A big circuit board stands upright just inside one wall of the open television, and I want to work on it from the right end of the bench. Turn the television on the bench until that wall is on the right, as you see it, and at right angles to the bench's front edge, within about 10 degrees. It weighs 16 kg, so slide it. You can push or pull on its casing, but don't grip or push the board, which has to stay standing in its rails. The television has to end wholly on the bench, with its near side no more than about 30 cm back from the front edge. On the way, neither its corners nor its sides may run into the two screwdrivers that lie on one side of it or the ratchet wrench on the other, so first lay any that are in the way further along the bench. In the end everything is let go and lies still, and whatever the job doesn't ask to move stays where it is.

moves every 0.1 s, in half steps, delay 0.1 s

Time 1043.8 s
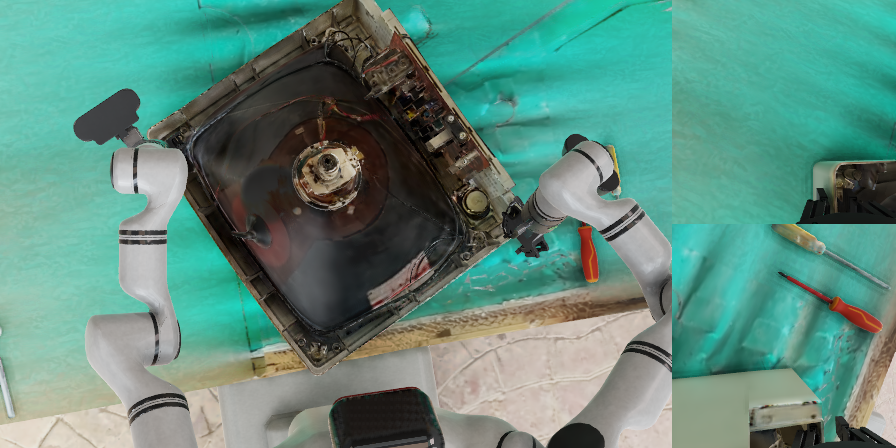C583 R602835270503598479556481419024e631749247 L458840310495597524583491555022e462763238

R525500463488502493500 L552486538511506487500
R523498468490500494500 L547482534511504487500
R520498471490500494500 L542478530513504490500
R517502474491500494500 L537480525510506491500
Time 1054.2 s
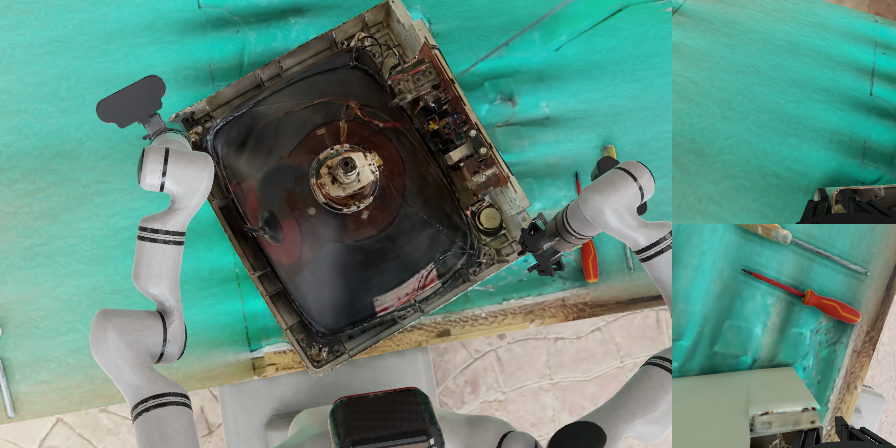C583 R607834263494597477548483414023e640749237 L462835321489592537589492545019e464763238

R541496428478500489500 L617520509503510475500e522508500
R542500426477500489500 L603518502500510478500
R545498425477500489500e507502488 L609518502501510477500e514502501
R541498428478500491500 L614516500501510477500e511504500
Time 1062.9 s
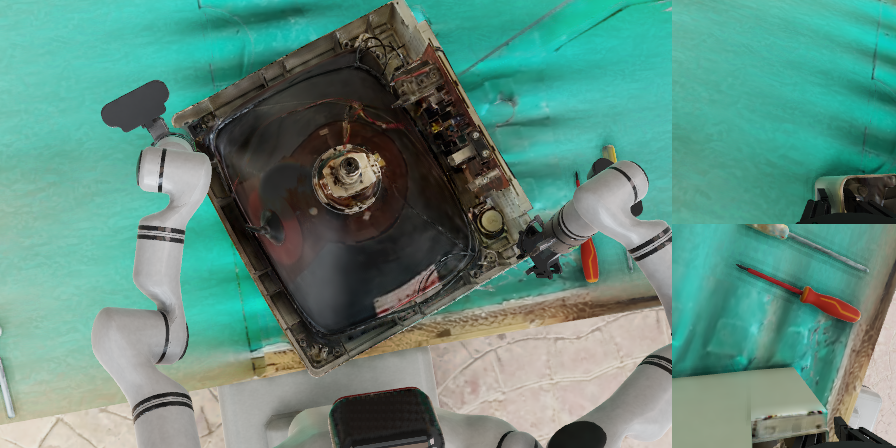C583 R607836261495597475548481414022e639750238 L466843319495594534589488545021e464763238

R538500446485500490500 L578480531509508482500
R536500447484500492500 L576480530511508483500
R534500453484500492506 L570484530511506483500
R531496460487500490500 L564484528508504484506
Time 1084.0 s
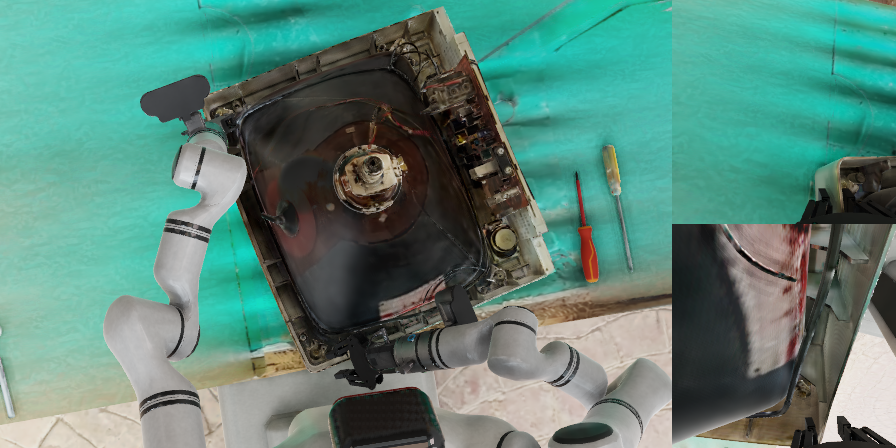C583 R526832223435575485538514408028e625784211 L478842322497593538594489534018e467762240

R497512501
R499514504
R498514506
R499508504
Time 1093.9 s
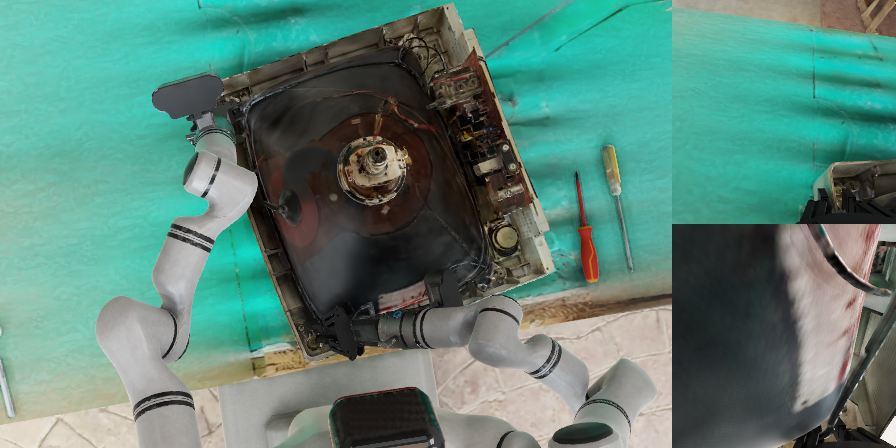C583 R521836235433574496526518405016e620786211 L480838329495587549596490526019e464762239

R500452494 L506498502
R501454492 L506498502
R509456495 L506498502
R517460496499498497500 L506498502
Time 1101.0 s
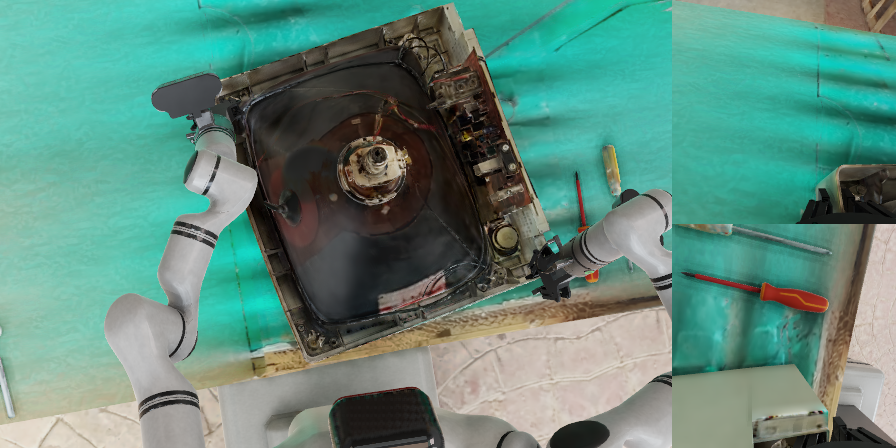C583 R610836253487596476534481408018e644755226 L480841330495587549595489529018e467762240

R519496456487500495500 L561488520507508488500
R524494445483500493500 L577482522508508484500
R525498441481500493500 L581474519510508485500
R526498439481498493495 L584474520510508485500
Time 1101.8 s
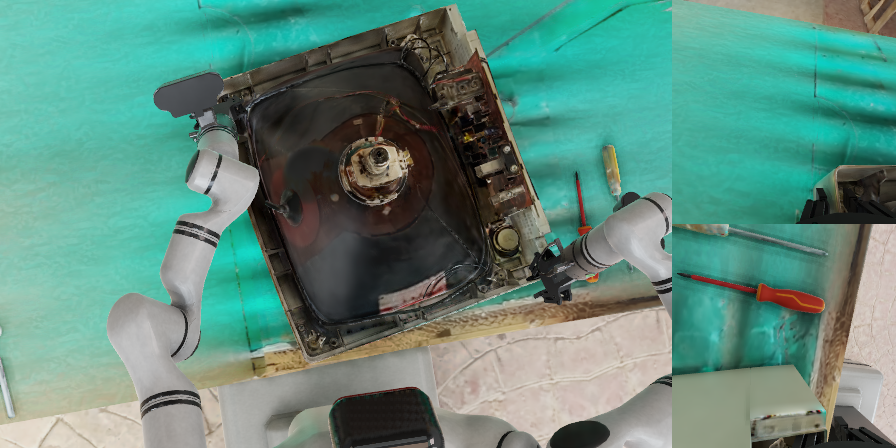C583 R610835252487596476533481408022e645754226 L481841331496587549595488528022e468762240

R523502440481500493500 L578478520510510487500
R523496440481500493506 L579472518510510485500
R525492443481500493500 L580472516510510485500
R525492443481500495500 L581476519508510484500
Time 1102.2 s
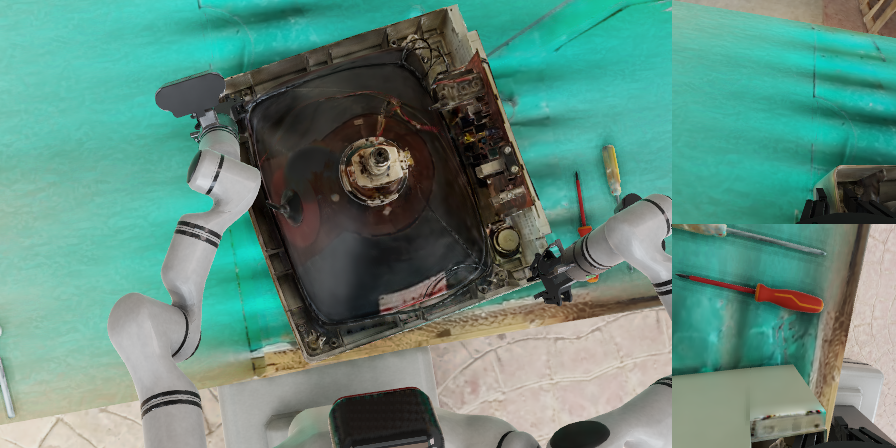C583 R611835251487596475533481407022e645755225 L482841331496587550595488528022e468762240

R524490445483500495500 L587476524510512485500
R522494444483500493500 L581482523510512487500
R522498444483500493500 L579482523510510485500
R521498448484500496500 L575480521508508484500
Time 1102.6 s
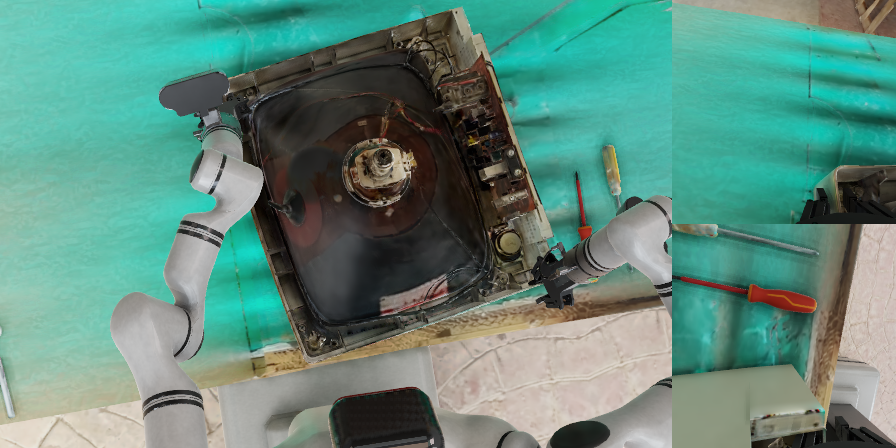C583 R611835250487596475532480407023e645754224 L483841331497587550596489526020e469762240

R521498448484500496500 L585480525511510483500e510492506
R521496446483500493500 L579482523510510485500e509494506
R521496446483500493500 L589480526511512483500e509494506
R520500443483498495500 L583476520511510483500
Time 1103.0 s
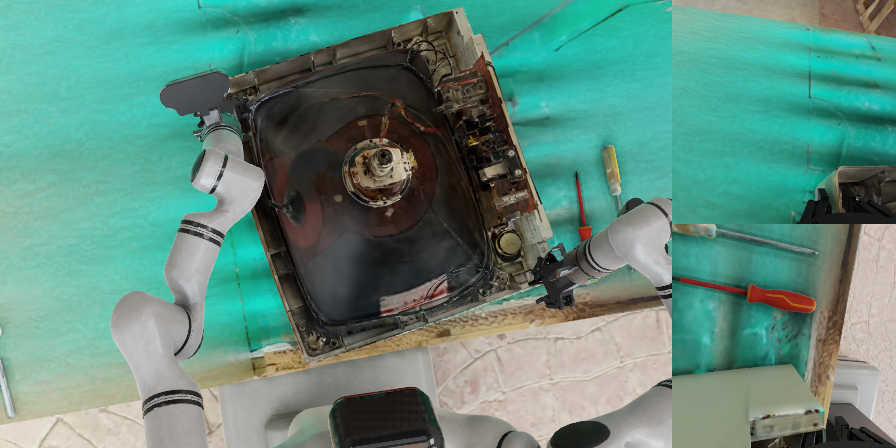C583 R611835250487596475531480407023e645754224 L481841331495587550596491527019e469762240

R521504442483500495500 L603474523513512479500e507498503
R521500442483500495500 L597476521509512482500e509494506
R523496436481500495500e505500487 L585478519508510484500
R522496438483500495500 L584472516509510482500
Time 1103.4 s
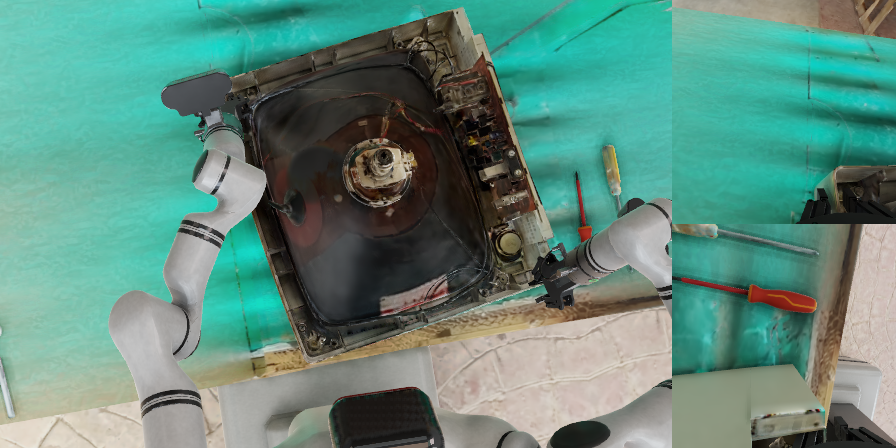C583 R611835250486596476531481407022e646754223 L483840331496586550596489526022e468761240

R520496437481500495500 L586474517511512483500
R519498441483500493500 L581478517508512484500
R519500436481500493500e503502488 L587476519510512485500
R519500441483500495500 L581478519510510487500
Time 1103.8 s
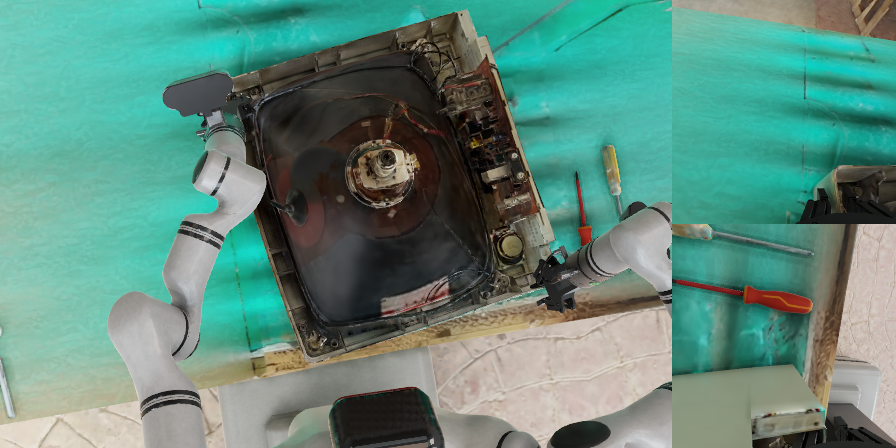C583 R611834249487596476530481407021e646754222 L485840331497586551596488525022e468762240

R517502440482500497500 L581480519508512486500
R518502438483500495500 L581480519508512484500
R519496441483500495500 L581476517510510485500
R519490441480500496500 L583472513510510485500
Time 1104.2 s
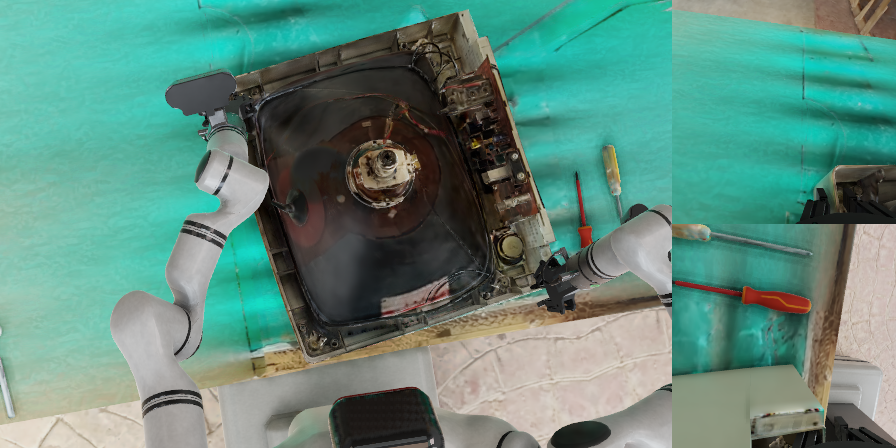C583 R611834248487596477529481406022e646754222 L485840331497586551596489525022e469762240

R519488441480500496500 L583472513510512485500
R518492443483500495500 L595472516509514482500
R517496440483500495500 L600470518509514482500
R517498440483498495490 L586476517510512487500e508490507
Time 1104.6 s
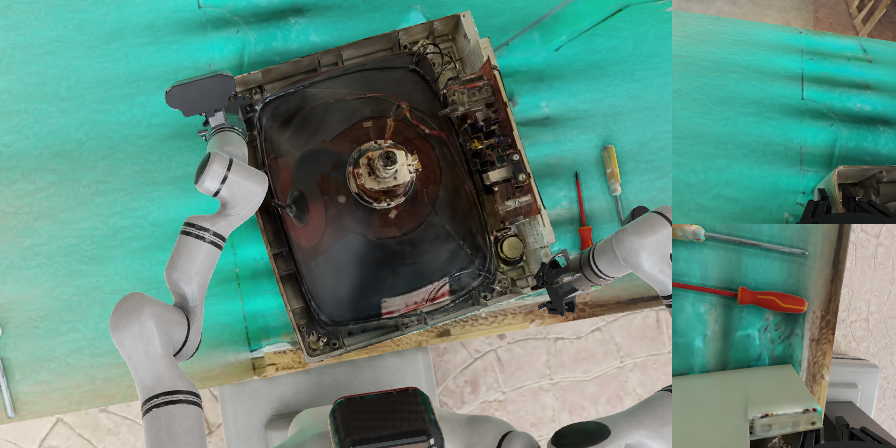C583 R612834248486596476528481406024e647754221 L482841331495586551596490526019e468762240

R517498440483498495490 L624466523512518481500e512490507
R517498440483500495504 L587476519508512484500
R516498444483500495500 L579476518508510484500
R517496440481500495500 L589474520509512482500e512498503
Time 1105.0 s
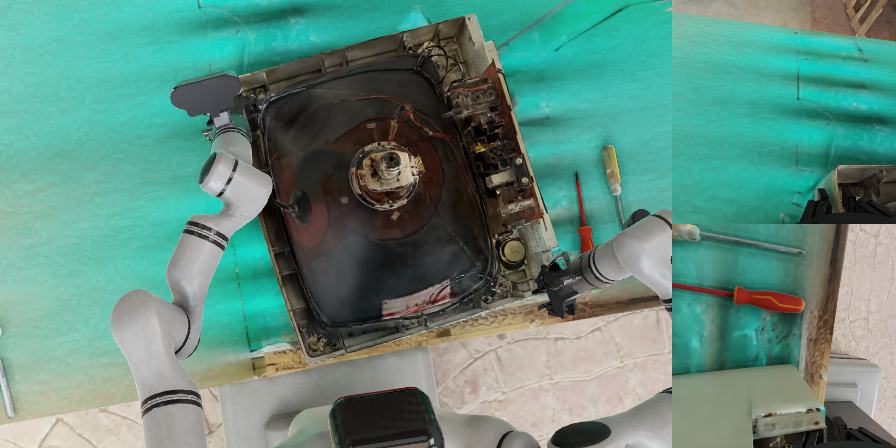C583 R612834247486596476528481406020e647754220 L487840332498585552597489523020e468761240

R516498444483500495500 L581476519510512485500
R516498444482498497500 L581474517510510485500
R514498443482498497500 L581474517510510485500
R514496443483500495500 L583476520508512484500
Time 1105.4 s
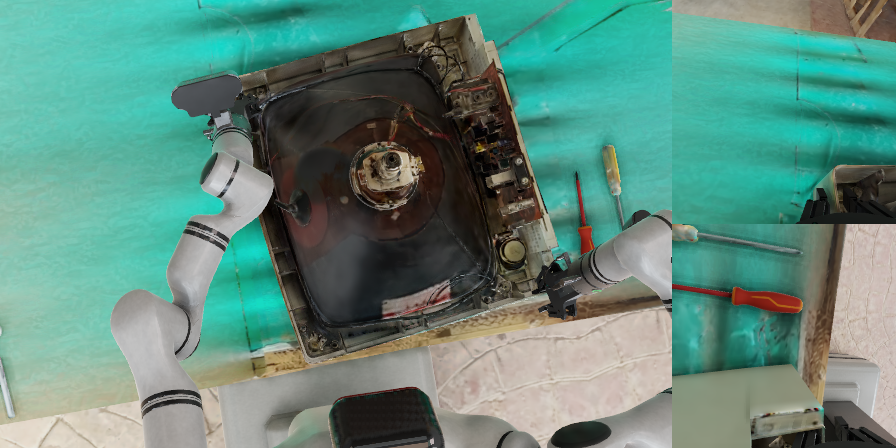C583 R612834247486596476528480406020e647754220 L487840332498585553597489523022e468761240

R517494434482500497500e503504486 L583476518508512486500
R515496439482500497500 L584472516510512485500
R515496441483500495500 L594468518511512483500e506498502
R515496439483498495500 L588474517510512485500
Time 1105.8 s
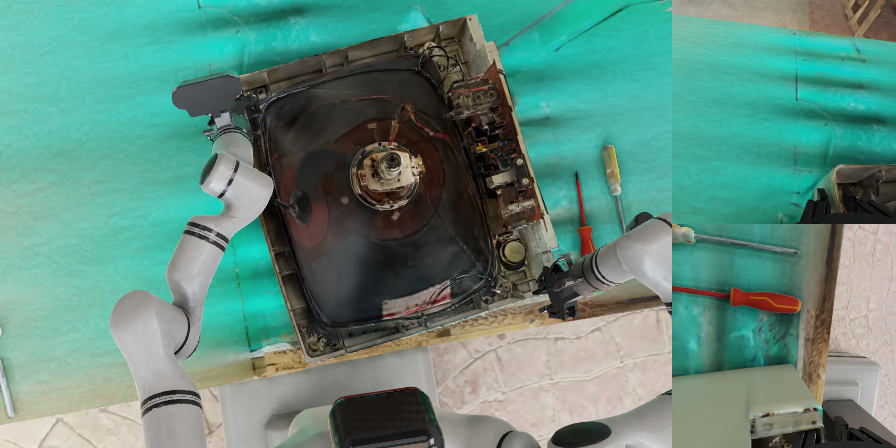C583 R612834246486596477526481405022e647754219 L487840332497585553597489522022e468761240

R515496439482498497500 L585474519508512484500
R515496441482500497500 L585474519508512484500
R513500441482500497500 L583474518510512485500
R513498441482500497500 L584478520510512485500
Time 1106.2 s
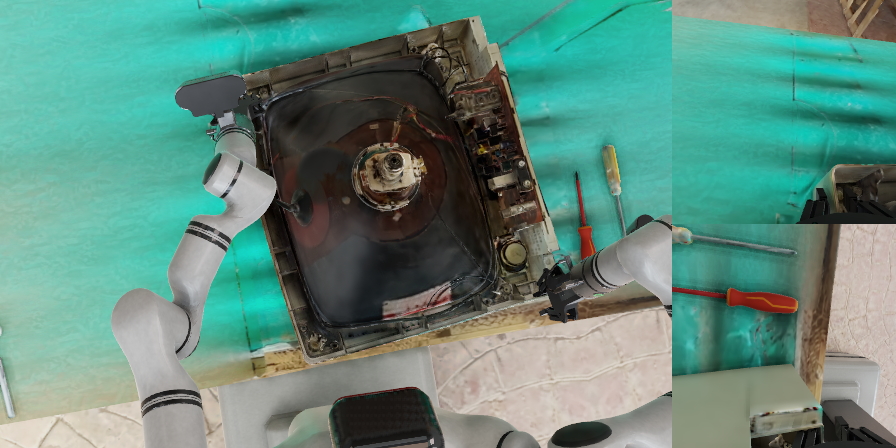C583 R612834245486596476526481405023e648754218 L489840332498585553597489521022e468761241

R514496443482500497500 L584478520510512485500
R515492441482500497500 L594476522511514483500e516496504
R515492441482500497500 L588474517510514485500
R513494441482500497500 L609472524512516481500e513496505
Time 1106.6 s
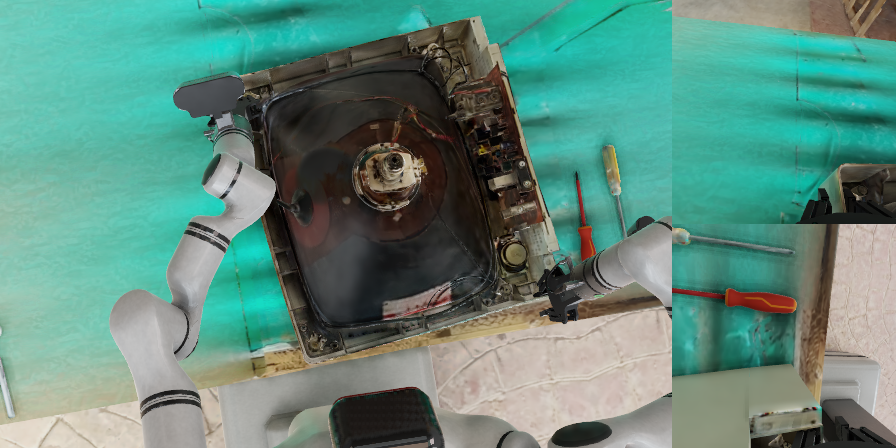C583 R612834245485596477525481405024e648754218 L488839332498584553597489521019e468761240

R513498439482500497500 L592478517510512485500
R512496442483498495500 L586476517509512482500
R511498444484498496500 L582476515508512484500
R512498442484498498500 L583474513508512484500
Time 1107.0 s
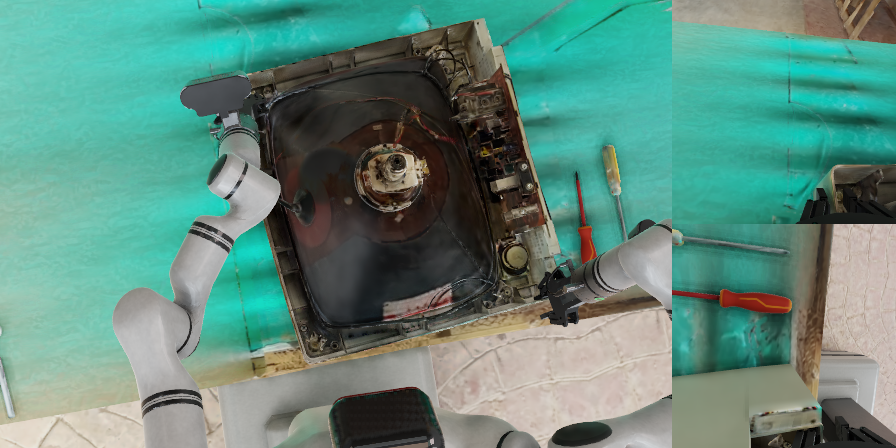C583 R612833244486596477524480405023e648754217 L490839332498584554598490519022e469761241

R512498442482500497500 L585472512508512484500
R513496441482500497500 L587476515508512484500
R512496442482500497500 L583480518508512484500
R511496444484500498500 L582478515508512484500
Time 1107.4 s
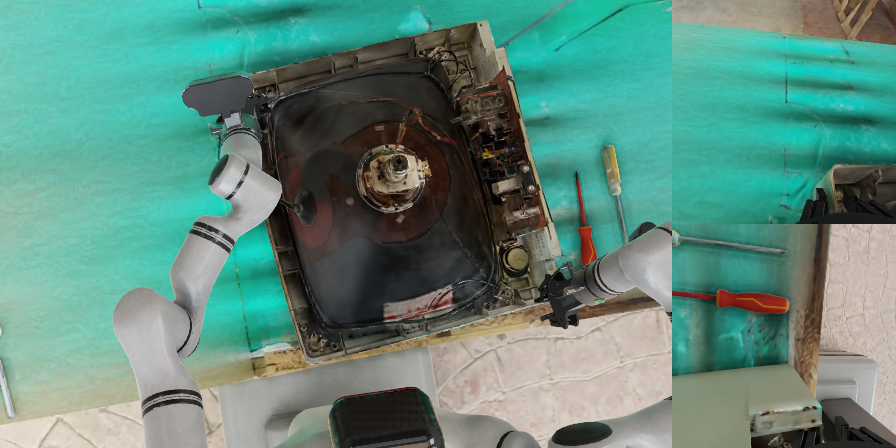C583 R612833243485596476524480405023e648754216 L491839332499584554598489519022e468761241

R511494446484500498500 L588474516511514483500e506498502
R511494444482498497500 L595474516511514483500e507496503
R509496454484498498500 L574480514508510486500
R507496460486498499500 L564482512506510485500
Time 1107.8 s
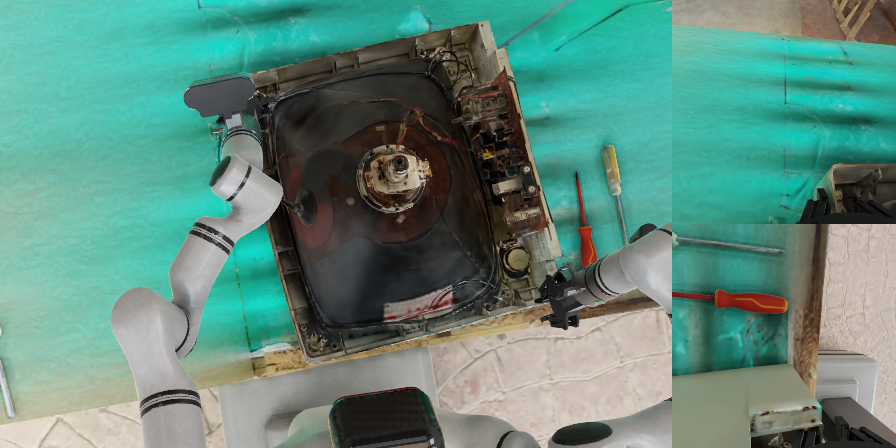C583 R612833242485596476523480405023e648754216 L491839332499584555598490518021e468761241

R505498465488498497500 L558484510505508487500
R504500467490498498500 L553482508507506488500
R503504471492498499500 L547484506506508490500
R501504475491500501500 L541488505503508493500
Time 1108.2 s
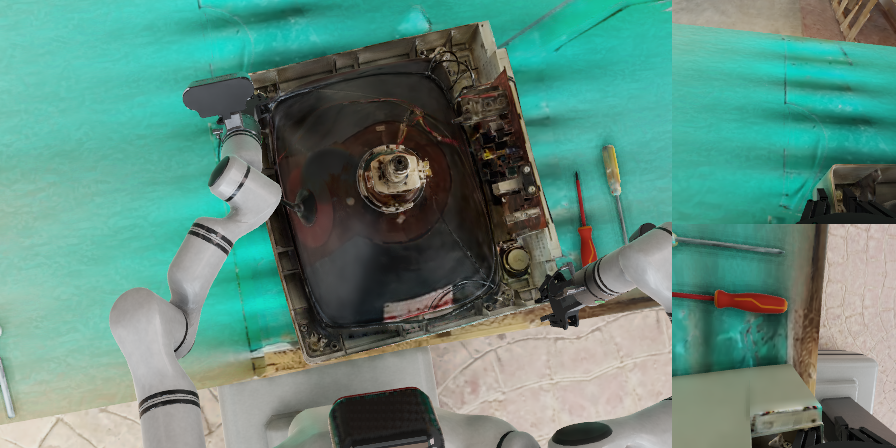C583 R612833243486596476523480405021e648754216 L491838332500583555598489518021e467760241

R500502478493500502500 L536492508503506493500
R502498479494500500500 L537496510503506493500
R502498479494500500500 L537496510503506493500
R502498479492500499500 L538490506505504493500
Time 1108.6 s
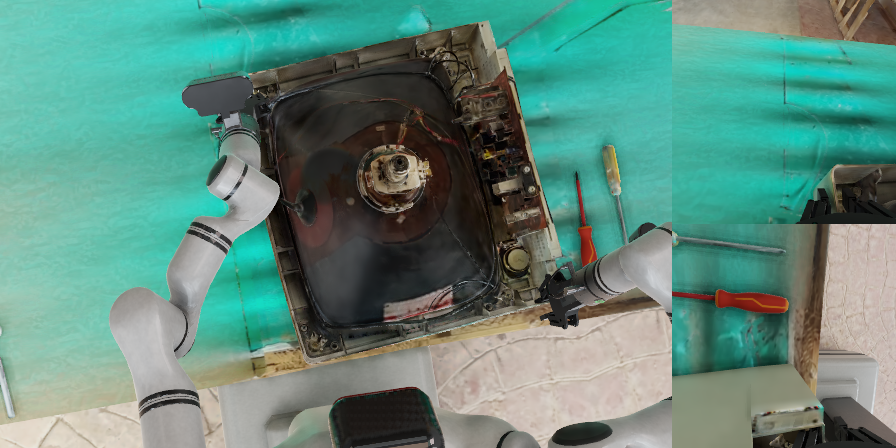C583 R612834243485596476523480405020e648754216 L491839333500584555598489517020e467760241

R500500478492500499500 L538486502505504493500
R501504477494498500500 L537490504503506493500
R500500500500500500500 L500500500500500500500
hold
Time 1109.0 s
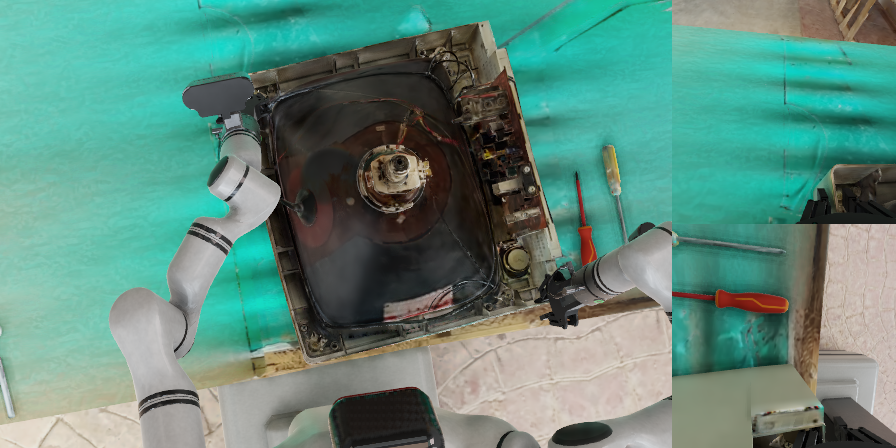C583 R612834243485596476523480405019e648754216 L491839333499583555598489518019e467760241

L504498500
L504498500
L504498500
L504500500
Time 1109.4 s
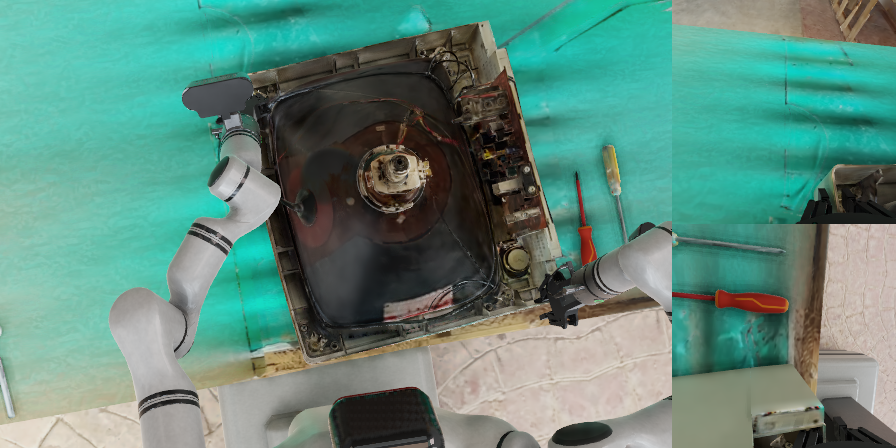C583 R612834243485596476523480405019e648754216 L491839332499583555598489518018e467760241

L504500501
L504500501
L504500500
L504500500
L504500500
L504500501
R496488509502498501514 L487488499500500500514
R494474521504500501505 L469476496499500502505
R495452524 L465462497
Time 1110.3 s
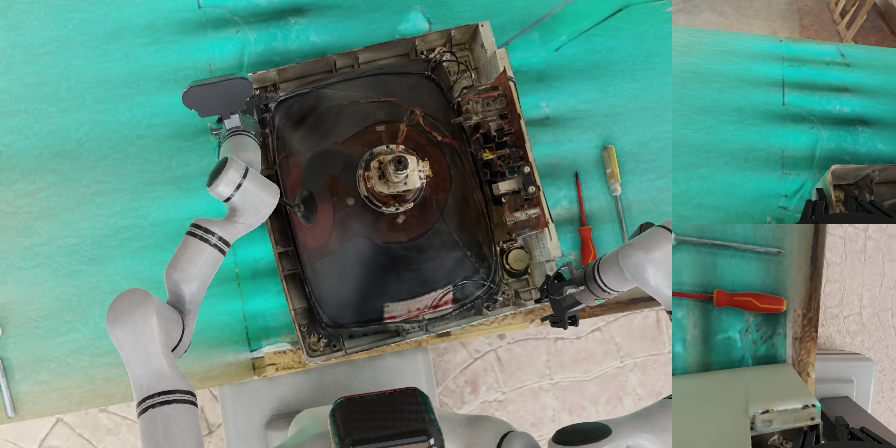C583 R612831243485596476523479405028e648753217 L490836332500583556598488516027e465759241

R499438514 L472454495
R515430512503498499506 L483436493499498502504
R526428515503498499507 L476424490499498502505
R545448522504500500514 L456444476499498502509
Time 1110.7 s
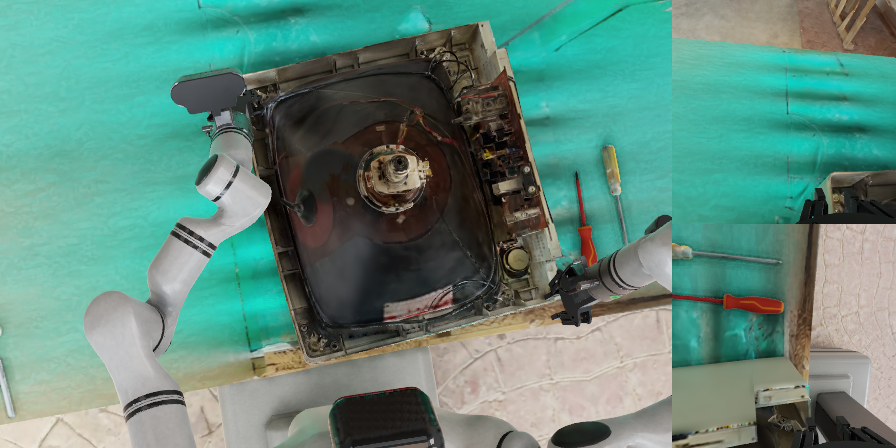C583 R614817245485596476523479405030e650746219 L488823331500583555598489517027e458756240

R555470524504500500510 L443470465499496502507
R553482519503502499506 L438490461499494504500
R528490515e507470494 L459494479
R507498509e506476496 L464496483499498502506
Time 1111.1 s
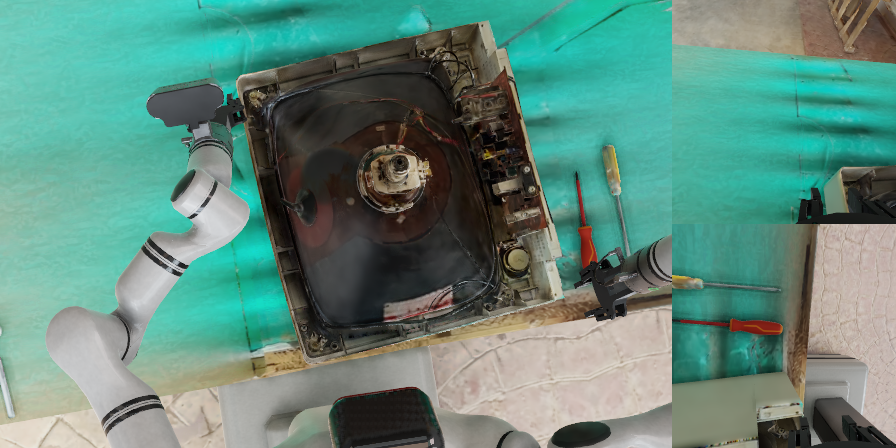C583 R624813247485596476523480405040e651741218 L480819325499583556598490517034e450755237

R501500509 L467496480499498502506
R499500508 L465498480e479510483
R499500508 L470498484
R499500508 L474500485
